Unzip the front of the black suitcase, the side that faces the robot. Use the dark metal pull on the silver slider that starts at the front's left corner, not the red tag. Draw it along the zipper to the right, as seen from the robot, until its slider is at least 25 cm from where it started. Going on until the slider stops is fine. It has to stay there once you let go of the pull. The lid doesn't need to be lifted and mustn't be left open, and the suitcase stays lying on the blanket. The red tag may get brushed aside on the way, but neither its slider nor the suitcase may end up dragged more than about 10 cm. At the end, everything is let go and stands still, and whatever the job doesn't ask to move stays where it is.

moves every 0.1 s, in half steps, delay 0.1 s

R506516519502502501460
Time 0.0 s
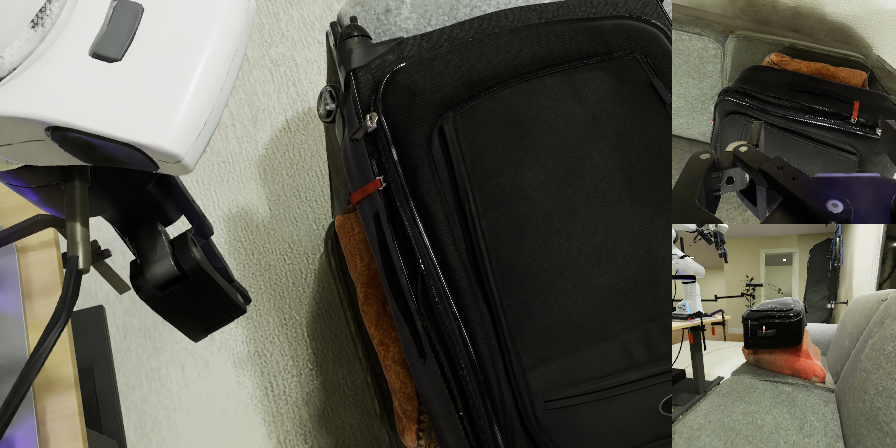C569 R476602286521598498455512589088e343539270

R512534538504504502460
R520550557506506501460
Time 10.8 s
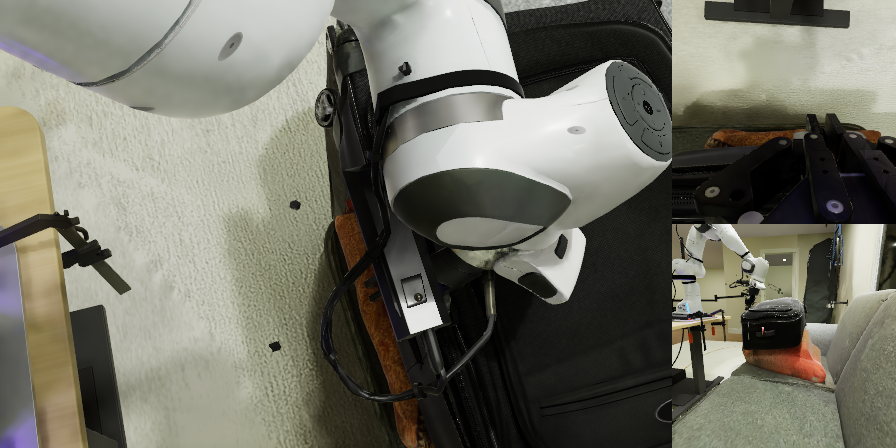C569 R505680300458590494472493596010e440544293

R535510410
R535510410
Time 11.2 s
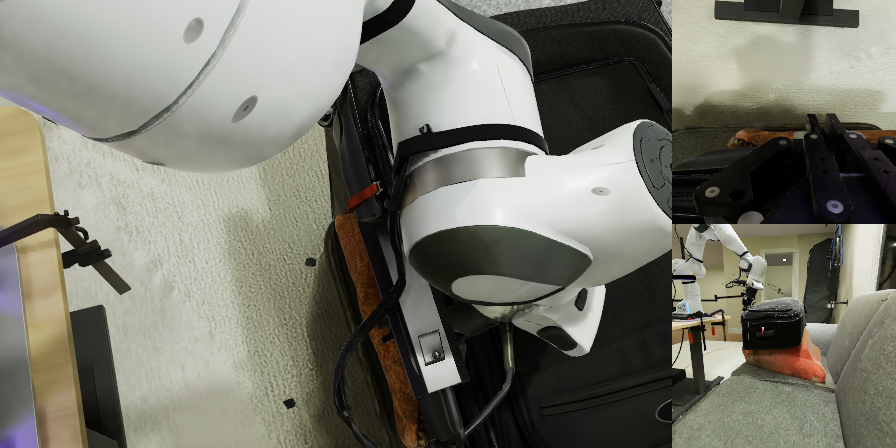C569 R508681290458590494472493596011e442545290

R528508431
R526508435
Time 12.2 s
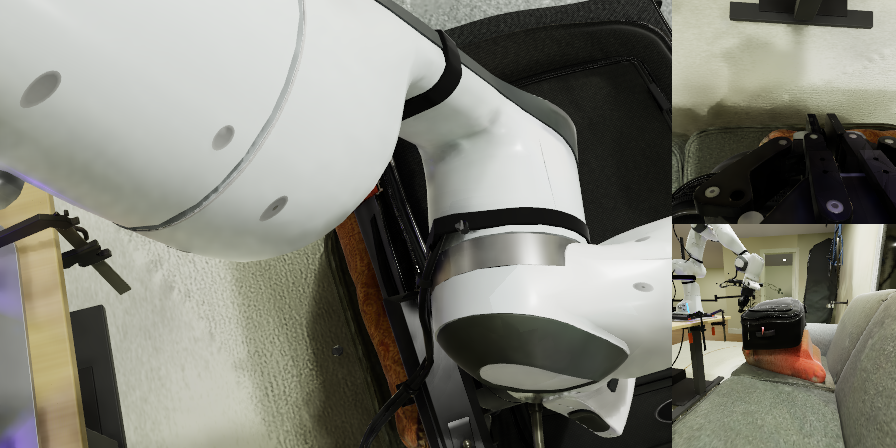C569 R511682277457590494472493596011e445547287

R520506461
R520506461
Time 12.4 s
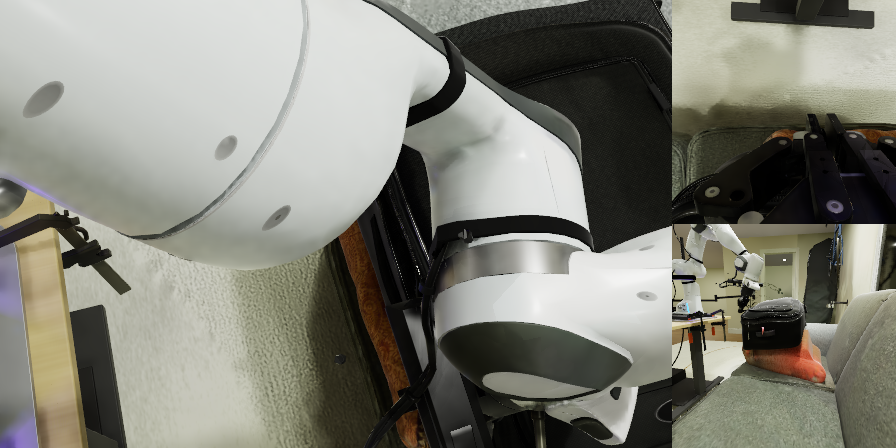C569 R512682276457590494472493596011e446548286

R519506463
R517506466
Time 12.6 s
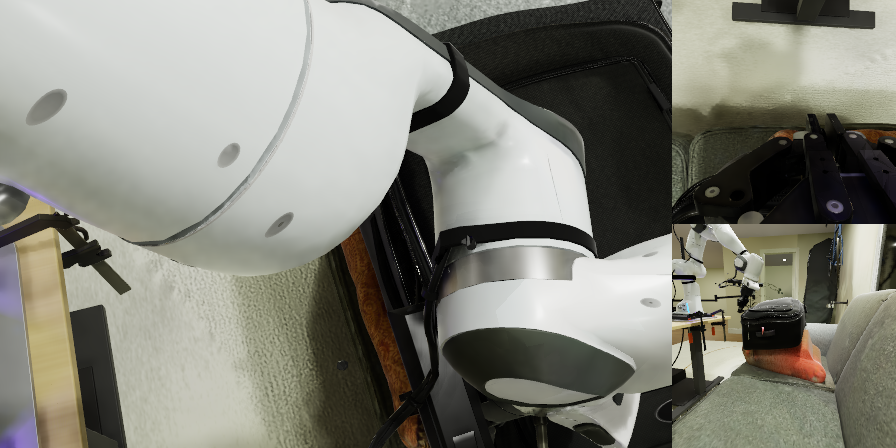C569 R512682275457590494472493596011e446548286

R517506471
R515506474
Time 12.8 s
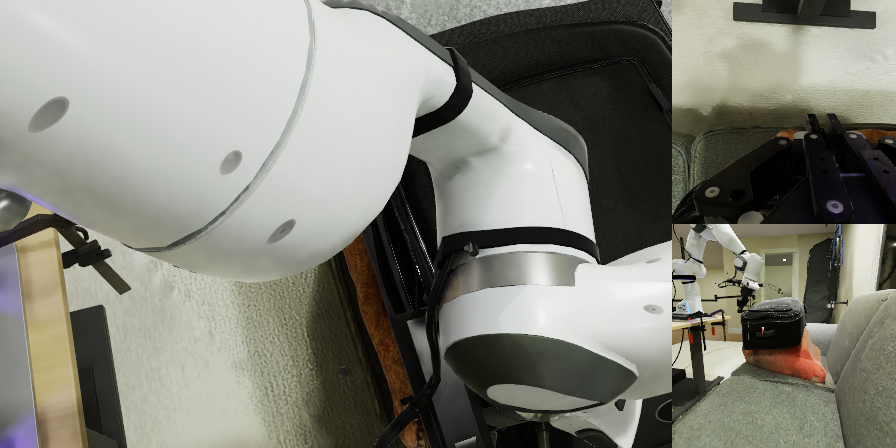C569 R512682274457590494472493596011e446548286

R514506476
R514506476
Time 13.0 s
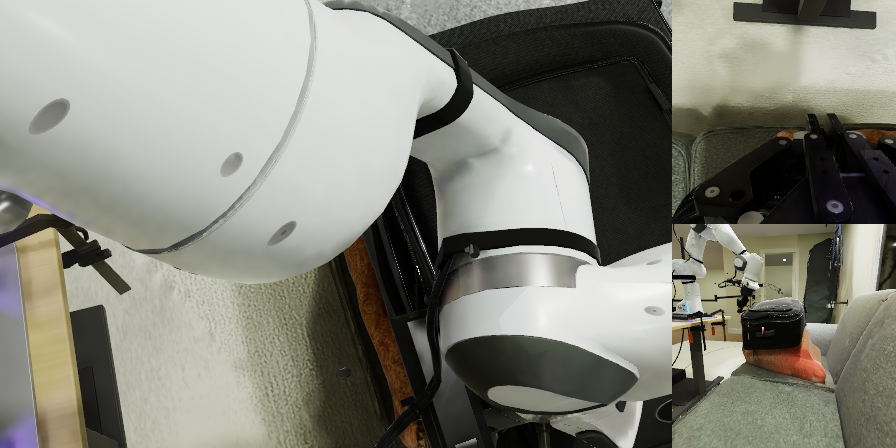C569 R512682274457590494472493596011e446549286

R514506478
R512506486
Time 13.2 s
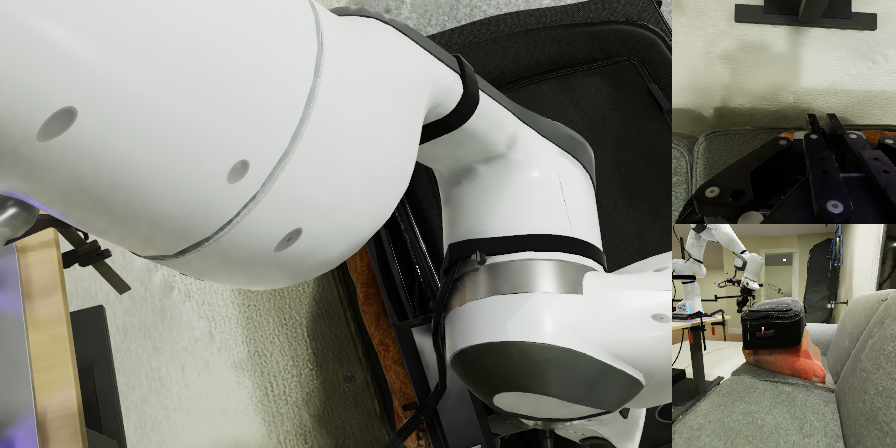C569 R513682272456590494472493596011e447549286

R510506494
R508506497
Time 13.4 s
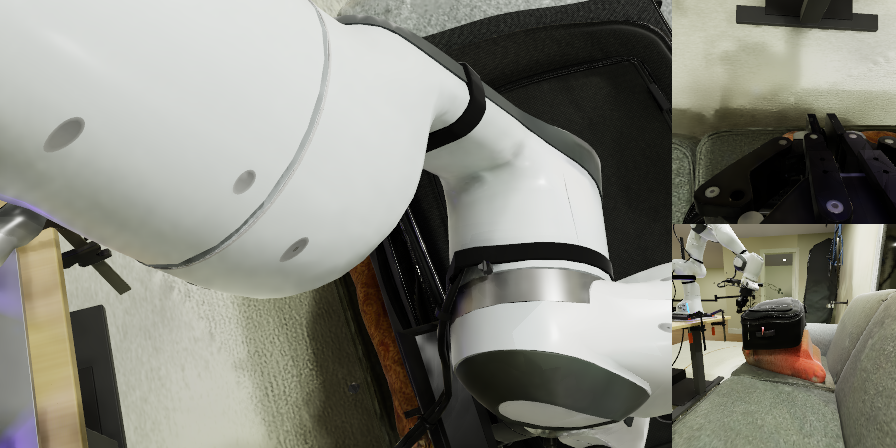C569 R513682272456590494472493596011e447549285

R508506497
R508506497
R505502498
R501500498
R501500498500500500525
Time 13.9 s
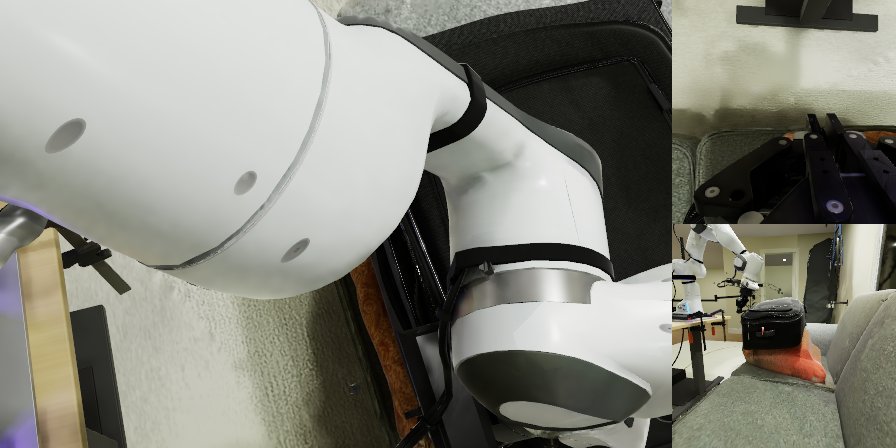C569 R513682272456590494472493596011e447549285

R501500498500500500525
R501500498500500500525
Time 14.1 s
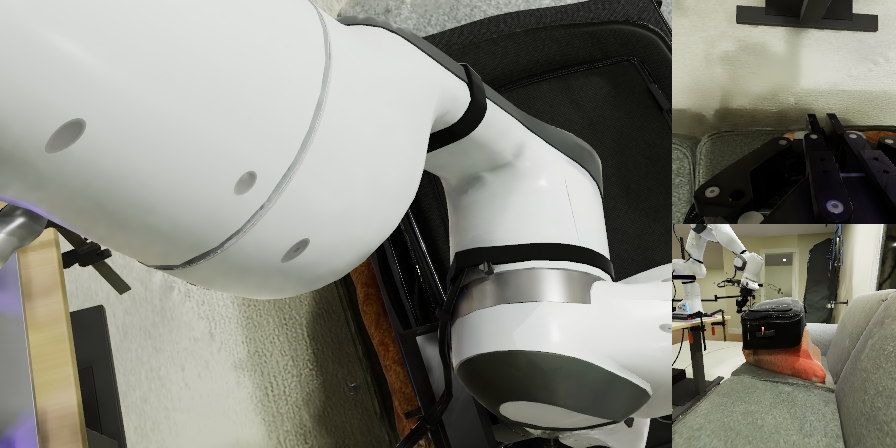C569 R513683271456590494472493596019e447549285

R502500501500500500517
R503496504
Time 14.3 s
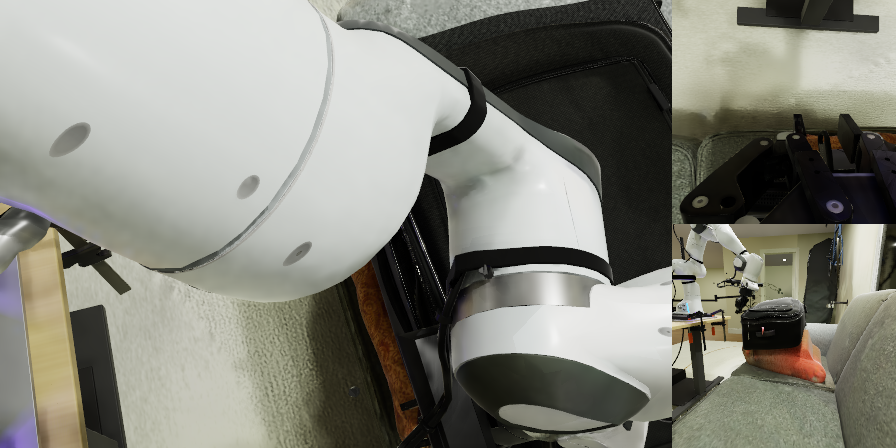C569 R513683271456589493472493596035e447550285

R504494506
R502494505
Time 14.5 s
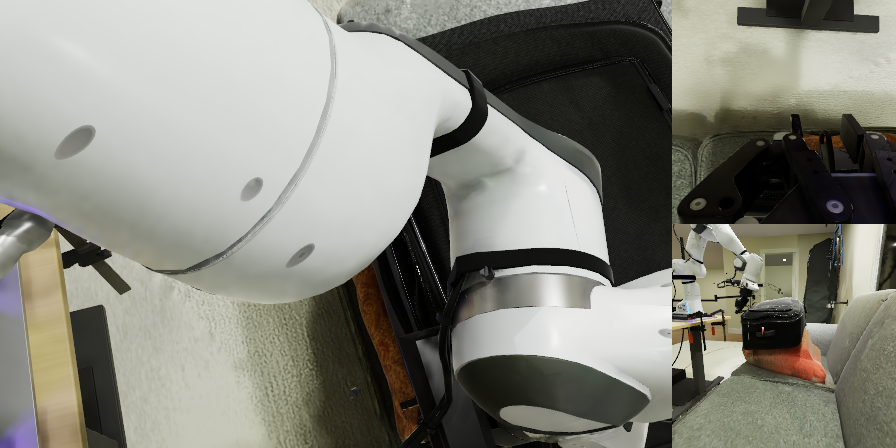C569 R513683271456589493472493596035e448550285

R500496504
R497496505
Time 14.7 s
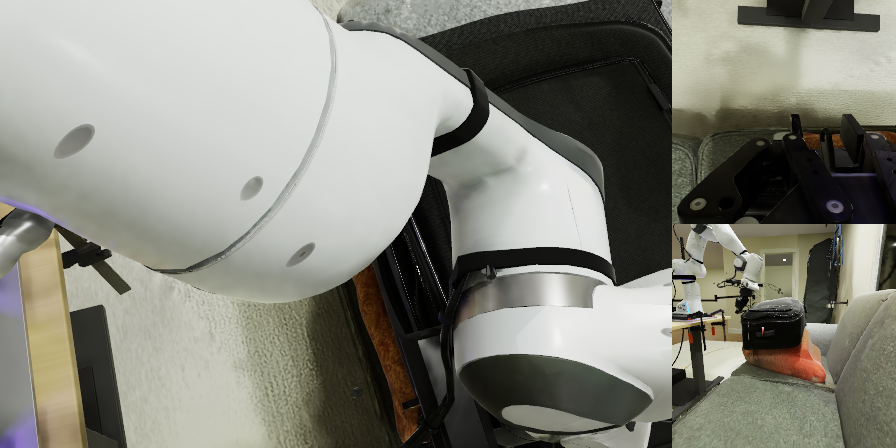C569 R513683271456590493472493596035e448550285

R497496505
R497496505
R497496505
R506478505
R515460505
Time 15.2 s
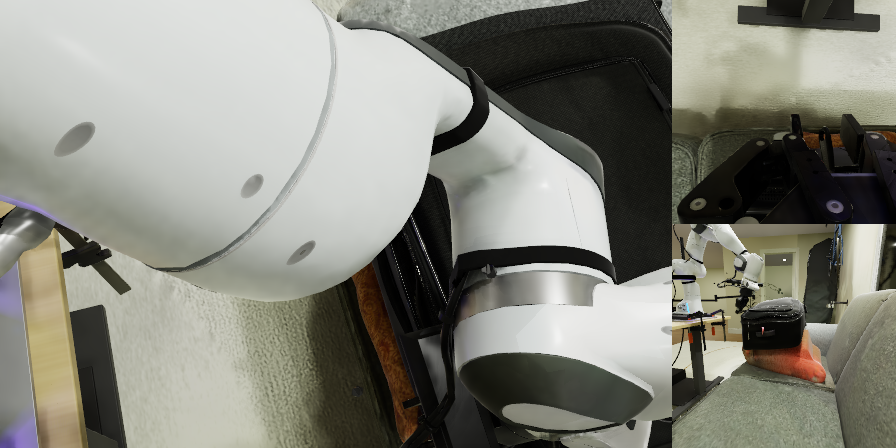C569 R514683271456590493472493596035e448550285

R530426506
R542396510
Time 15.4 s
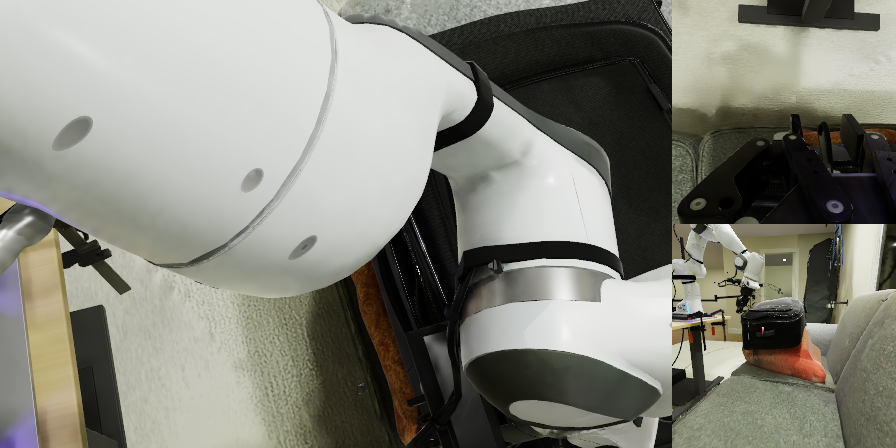C569 R516680272456590493471493596035e447549285

R546384510
R546384510
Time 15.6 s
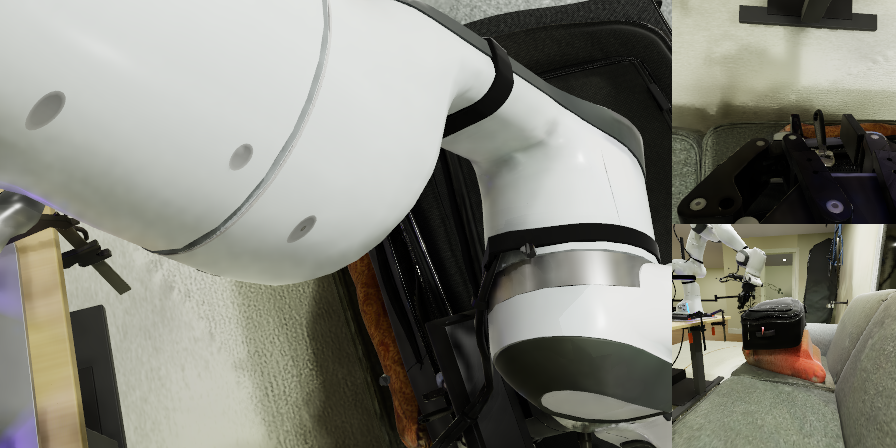C569 R519672272456590493471493596035e446549286

R535410506
R524436506
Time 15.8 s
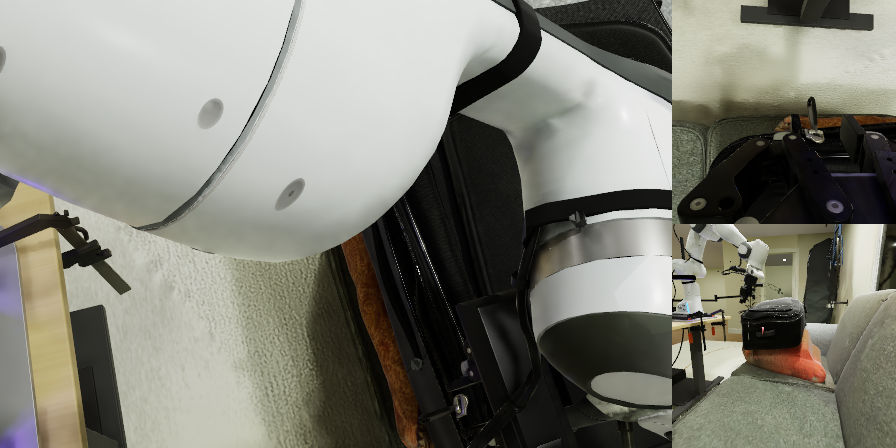C569 R523663273457590493471493596035e445548286

R512466504
R504486502
